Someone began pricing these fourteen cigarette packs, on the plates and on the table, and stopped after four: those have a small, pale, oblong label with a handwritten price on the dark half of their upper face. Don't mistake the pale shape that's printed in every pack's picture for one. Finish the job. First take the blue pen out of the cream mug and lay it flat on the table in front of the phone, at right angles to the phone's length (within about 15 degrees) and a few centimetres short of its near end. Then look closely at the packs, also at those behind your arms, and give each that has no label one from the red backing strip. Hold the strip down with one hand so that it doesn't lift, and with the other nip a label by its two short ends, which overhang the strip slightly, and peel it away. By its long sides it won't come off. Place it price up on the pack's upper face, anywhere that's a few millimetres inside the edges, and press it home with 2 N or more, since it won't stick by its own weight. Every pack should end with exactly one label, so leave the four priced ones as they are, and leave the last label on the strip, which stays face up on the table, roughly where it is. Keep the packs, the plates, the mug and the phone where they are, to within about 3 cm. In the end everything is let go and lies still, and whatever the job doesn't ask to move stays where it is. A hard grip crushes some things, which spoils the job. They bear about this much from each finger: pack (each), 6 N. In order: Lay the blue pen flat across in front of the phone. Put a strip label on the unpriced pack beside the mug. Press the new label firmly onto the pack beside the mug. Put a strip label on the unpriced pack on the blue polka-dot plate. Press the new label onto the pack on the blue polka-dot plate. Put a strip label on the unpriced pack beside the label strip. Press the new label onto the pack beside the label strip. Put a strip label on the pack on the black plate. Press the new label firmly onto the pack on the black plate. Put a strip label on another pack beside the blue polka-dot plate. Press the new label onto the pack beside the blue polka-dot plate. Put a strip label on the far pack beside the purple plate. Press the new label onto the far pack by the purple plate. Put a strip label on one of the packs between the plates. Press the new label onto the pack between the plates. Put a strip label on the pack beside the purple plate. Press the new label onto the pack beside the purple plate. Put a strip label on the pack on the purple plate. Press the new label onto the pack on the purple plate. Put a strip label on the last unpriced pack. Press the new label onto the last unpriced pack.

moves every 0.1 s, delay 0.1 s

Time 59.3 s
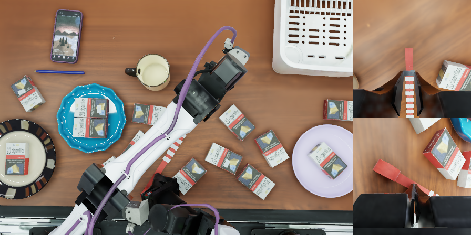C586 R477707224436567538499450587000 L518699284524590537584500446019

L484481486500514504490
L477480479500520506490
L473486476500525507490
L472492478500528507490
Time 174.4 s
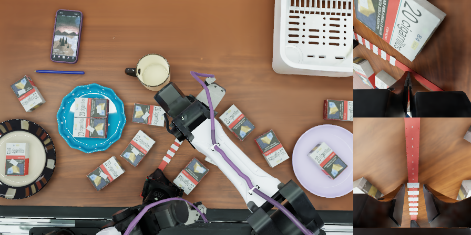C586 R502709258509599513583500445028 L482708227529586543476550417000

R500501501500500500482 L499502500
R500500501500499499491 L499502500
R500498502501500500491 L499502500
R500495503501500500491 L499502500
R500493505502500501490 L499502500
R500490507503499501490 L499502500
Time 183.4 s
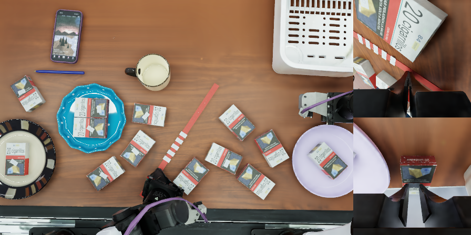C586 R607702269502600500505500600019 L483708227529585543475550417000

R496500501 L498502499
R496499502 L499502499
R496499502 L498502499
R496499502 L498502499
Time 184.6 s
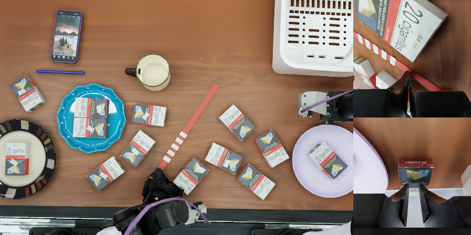C586 R606702270499600501504499600019 L483708227529585543475550417000

L498502499
R500500499500500500514 L498502499
R500500499500500500511 L498502499
R500496500501500499509 L498502498
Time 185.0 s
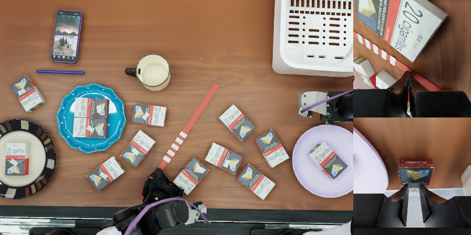C586 R606702270499600501504499600025 L483708227529585543475550417000

R501492501502500499500 L498502499
R501492501 L498502499
R501492501 L499502499
R501492501 L498502499
R501492501 L498502499
R501493502 L498502499
R501493502 L499502499
R501493502 L498502499
R501493502 L498502499
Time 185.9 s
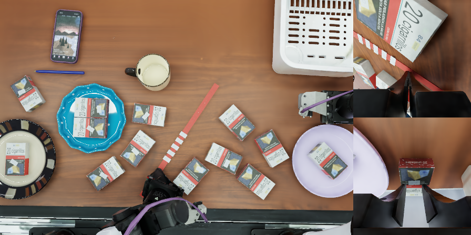C586 R606701270499600501504499600030 L483708227529585543475550417000

R501495501 L499502498
R500498500 L498502498
L498502499
L498502499
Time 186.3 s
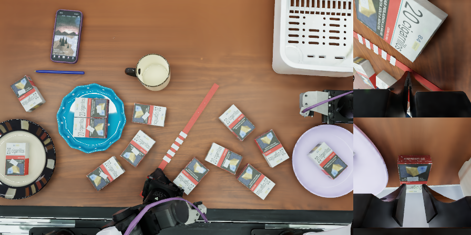C586 R606700270500600503504497600030 L483708227529585543475550417000

L498502499
R499503501500500500470 L499502498
R497504502501500500470 L499502499
R497507501500500500481 L498502499
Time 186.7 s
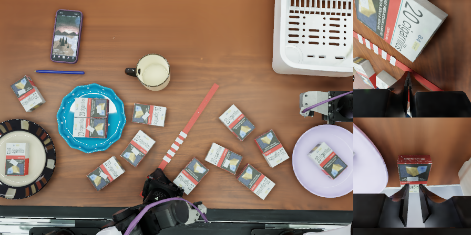C586 R606700270500600503504497600000 L483708227529585543475550417000

R497510499 L498502498
R498513497498500501500 L498502498
R498516496497500501500 L498502499
R497517495496500501500 L498502499
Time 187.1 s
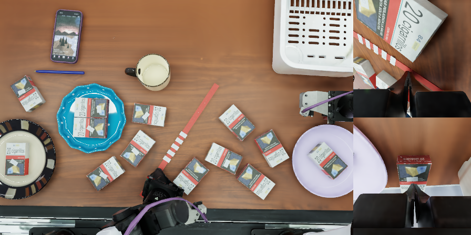C586 R606700270500600503504497600000 L483708227529585543475550417000

R497517495496500501500 L499502498
R497517495496500501500 L499502499
R497517495496500501500 L498502499
R497517495496500501500 L498502499
R497516495496500501500 L499502498
R498512496497500501500 L498502498
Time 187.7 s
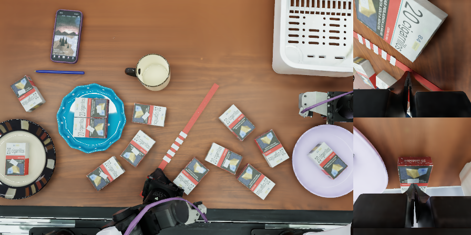C586 R606702269500600501504499600000 L483708227529585543475550417000

R500506498 L498502499
R500503499 L498502499
R500502499 L499502499
R499502499 L498502498
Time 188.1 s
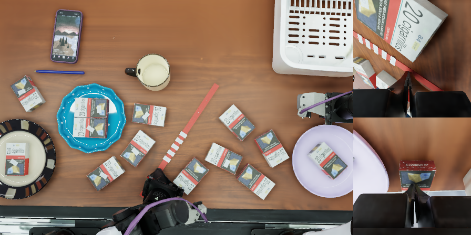C586 R606703269499600501504499600000 L483708227529585543475550417000

R500502499 L498502499
R500502499 L498502499
R500502499 L498502499
R499502499 L498502498
R499502499 L498502499
R499502499 L498502499
R500502499 L498502498
R501492501502500499500 L498502498
R501483503504500498500 L498502498
R501471504505500498500 L498502499
R501459504506500498500 L498502499
R498452504506502498500 L498502499
R494446505506503498500 L498502499
R481447504507507498500 L498502499
R468451502508510499500 L498502499
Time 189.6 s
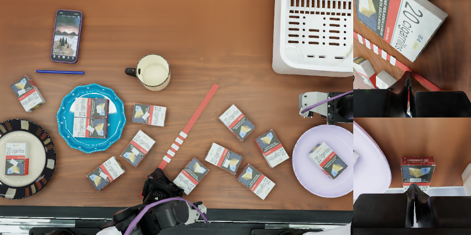C586 R605698269499600501506499600000 L483708227529585543475550417000

R458460499507514500500 L498502499
R455467496507517500500 L498502499
R455475492506520501500 L498502499
R455478491506522501500 L498502499
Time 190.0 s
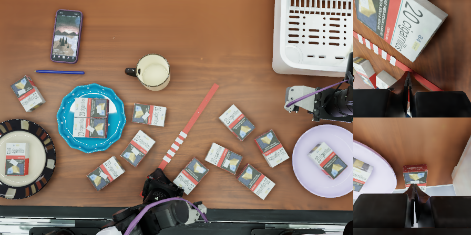C586 R591694269499600502515498599000 L483708227529585543475550417000

R455477494507524501500 L498502499
R456476495508525502500 L498502499
R457476496508527502500 L498502499
R457476497508528502500 L498502499
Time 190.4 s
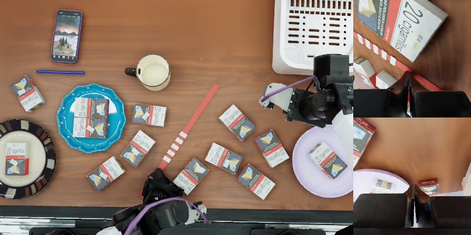C586 R577694265499600501533499594000 L483708227529585543475550417000

R456477498509529502500 L498502499
R455477499510529502500 L498502499
R455477499510530502500 L498502499
R456477500510531503500 L498502499
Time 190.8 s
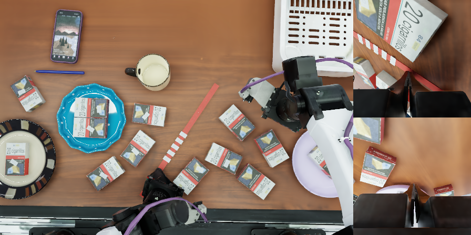C586 R563694263499600502553499585000 L483708227529585543475550417000

R456477500510532503500 L498502499
R455477502511533503500 L498502499
R454477504511534504500 L498502499
R454477507512534504500 L498502499
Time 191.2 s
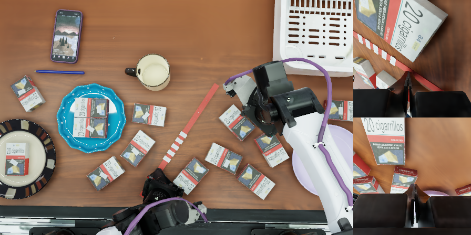C586 R550694259499600503573499568000 L483708227529585543475550417000

R454477509512535504500 L498502499
R455479510512535504500 L498502499
R455481509511535505500 L498502499
R456484508509535505500 L498502499
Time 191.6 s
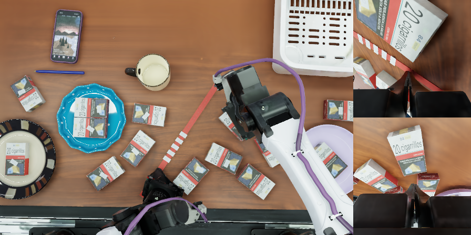C586 R537692257500600507589497545000 L483708227529585543475550417000

R458486508509535505500 L498502499
R458486509509535504500 L498502499
R459486508509534504500 L498502499
R458485509509534504500 L498502499
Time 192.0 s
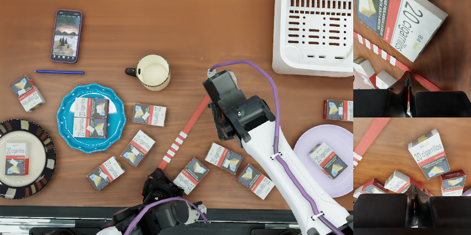C586 R525693256501600509598498518000 L483708227529585543475550417000

R460486508509534505500 L498502499
R461487508509534505500 L498502499
R463490507508534504500 L498502499
R462491508509534504500 L498502499
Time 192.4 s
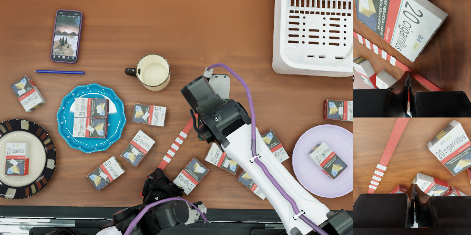C586 R514694254502599511599499490000 L483708227529585543475550417000

R462494509509534504500 L498502499
R466495508509532504500 L498502499
R473492511509526504500 L498502499
R477492513509522504500 L498502499
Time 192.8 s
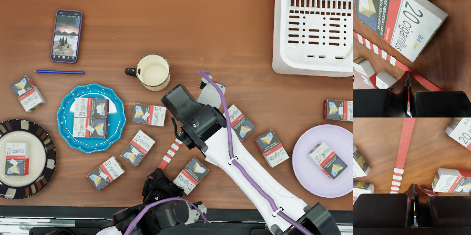C586 R505698252505599511593499464000 L483708227529585543475550417000

R479491515509519504500 L498502499
R480491515509516504500 L498502499
R483489514509512504500 L498502499
R485489514509509503500 L498502499
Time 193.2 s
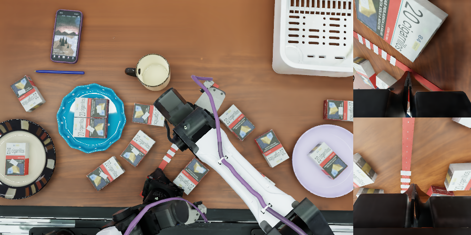C586 R501701252506599511587500451000 L483708227529585543475550417000

R487489514509507503500 L498502499
R488491513508506503500 L498502499
R490491512508505502500 L498502499
R492492512507504502500 L498502499
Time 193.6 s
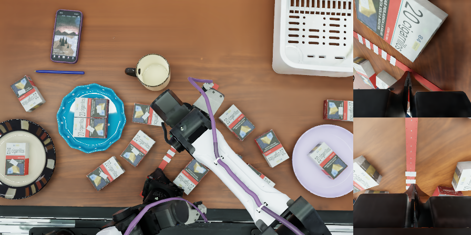C586 R499702253505599513584502446000 L483708227529585543475550417000

R494494511507503501500 L498502499
R495494510506502501500 L498502499
R496492508506502501500 L498502499
R497491508506501500500 L498502499
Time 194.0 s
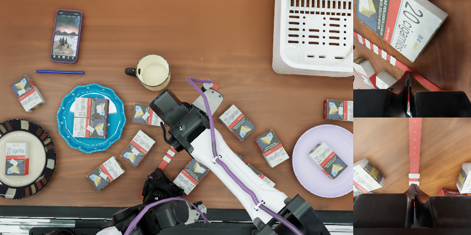C586 R499703254505599514584503445000 L483708227529585543475550417000

R497489507506501500500 L498502499
R497489508506501500500 L498502499
R497488508506501500500 L498502499
R497489507505501501500 L498502499
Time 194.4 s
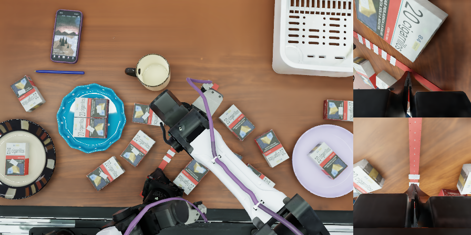C586 R499704254506599515584503445000 L483708227529585543475550417000

R497489507505501501500 L498502499
R497489506504501502500 L498502499
R497489505503500502500 L498502499
R496489504502500502500 L498502499
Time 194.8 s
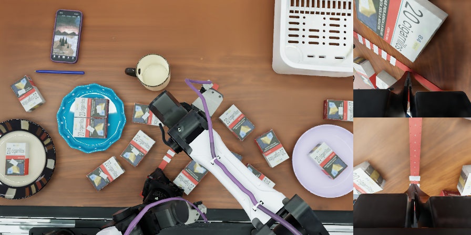C586 R499704255507598517583503444000 L483708227529585543475550417000

R496490503502500502500 L498502499
R497491502 L498502499
R500494500 L498502499
R501497499 L498502499
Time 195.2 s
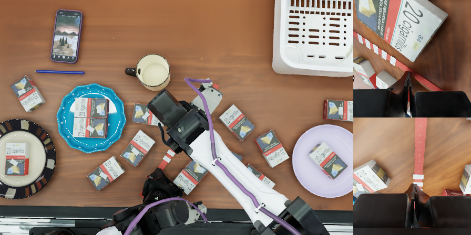C586 R498701256505598519583507445000 L483708227529585543475550417000

R501500498 L498502499
R502501498 L498502499
R501502498 L498502499
R501501499 L498502499
R501501499 L498502499
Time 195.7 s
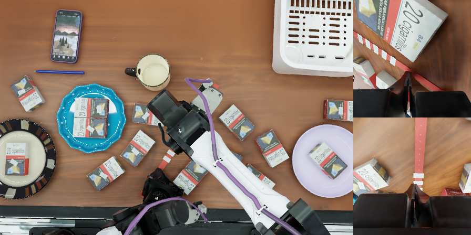C586 R498701256505598519583506445000 L483708227529585543475550417000

L498502499
L498502499
L498502499
R501507500499500500535 L498502499
R502512499499501499535 L498502499
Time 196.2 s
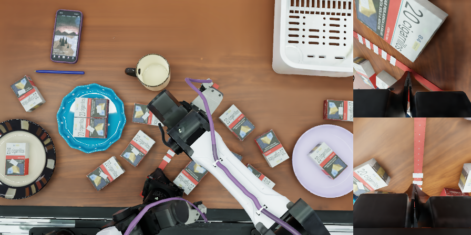C586 R498701256505598519583506445005 L483708227529585543475550417000

R502512499499501499529 L498502499
R503516499498501499500 L498502499
R503519498497501498500 L498502499
R504522497496501497500 L498502499
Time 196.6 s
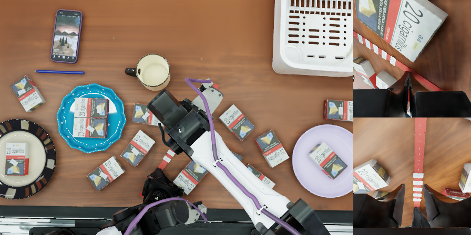C586 R498701256505598519583507444034 L483708227529585543475550417000

R505523496496501497500 L498502499
R505526496495501496500 L498502499
R506528495495501496500 L498502499
R506529495495500496500 L498502499
R506527495495500496500 L498502499
R506525495495501496500 L498502499
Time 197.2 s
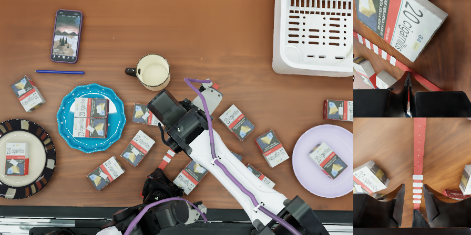C586 R498702256506598518583505444034 L483708227529585543475550417000

R506526494495500496500 L498502499
R506525495495500496500 L498502499
R506523495496500497500 L498502499
R506522495496501497500 L498502499
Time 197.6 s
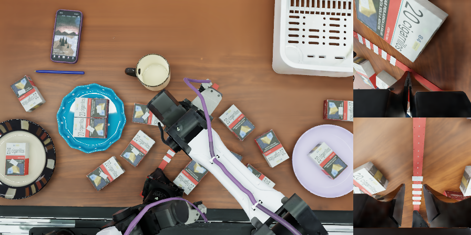C586 R498703255507598517583504444034 L483708227529585543475550417000

R505521495496501497500 L498502499
R506521495496500497500 L498502499
R505520495496500497500 L498502499
R504514496497500498500 L498502499
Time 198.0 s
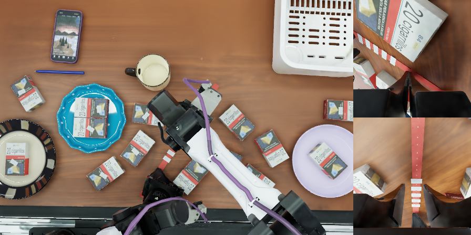C586 R499707254509599515583501444034 L483708227529585543475550417000

R501505499 L498502499
L498502499
L498502499
L498502499
L498502499
L498502499
R499500500500500500476 L498502499
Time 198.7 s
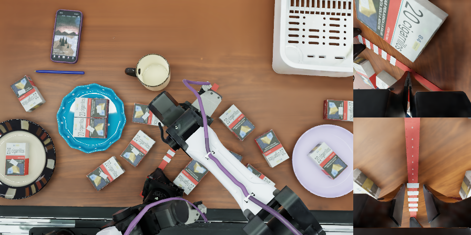C586 R499709254510599514583500444034 L483708227529585543475550417000

R499501500500500500476 L498502499
R499500500500500500482 L498502499
R500500500500500500491 L498502499
R500498501500500501491 L498502499
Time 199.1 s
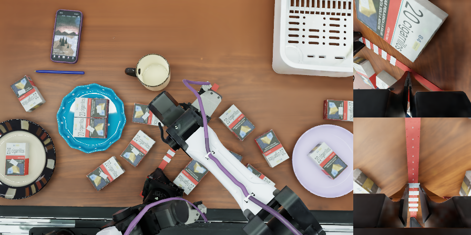C586 R499709254510599514583500444019 L483708227529585543475550417000

R500495502501500501491 L498502499
R499492504502500502490 L498502499
R499489505502500503490 L498502499
R499487507503500503490 L498502499
R499484509503500504490 L498502499
R499479510504500504490 L498502499
R499475511505500505490 L498502499
R500469512505500505490 L498502499
R500463512505500505490 L498502499
R500464512505500505490 L498502499
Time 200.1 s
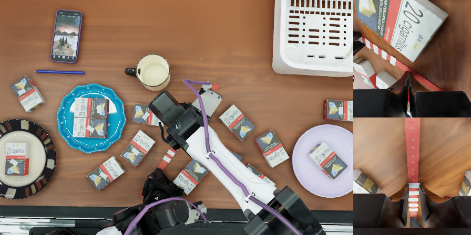C586 R499708254509599514583500444019 L483708227529585543475550417000

R499465511505500504490 L498502499
R499469510505499504490 L498502499
R498472507504499504490 L498502499
R499473507504499503490 L498502499
